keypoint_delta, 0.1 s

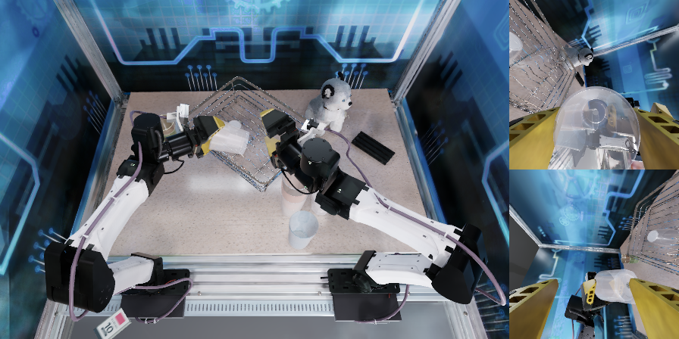R 22 594 466, -57 5 82, 12 99 2, 92. L -104 649 494, 85 18 50, 29 -94 -16, 81. Camera 961, -1 86 51, 100 1 0

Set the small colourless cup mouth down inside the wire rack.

R509496482523488513500498504 L512470513477479523507464515
